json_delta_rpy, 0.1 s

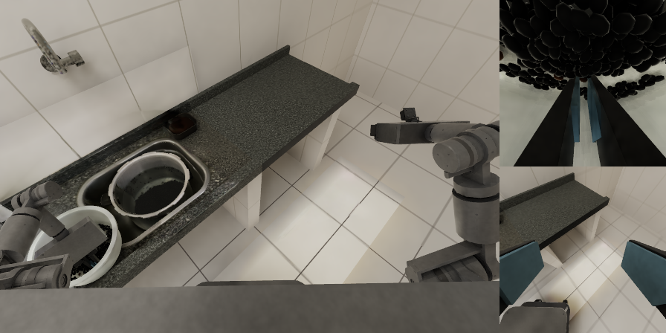R 534 -388 353, 74 1 -67, 2 -100 1, 82. L 277 482 23, -35 -35 -87, 71 -70 -1, 7. Base. Camera 77 -2 816, 59 0 -81, -1 -100 -1

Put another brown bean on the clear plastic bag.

{"left": {"position": {"x": -0.8, "y": 5.6, "z": 7.5}, "rotation": {"roll": -0.4, "pitch": -0.8, "yaw": 0.5}, "grip": 0.05}}
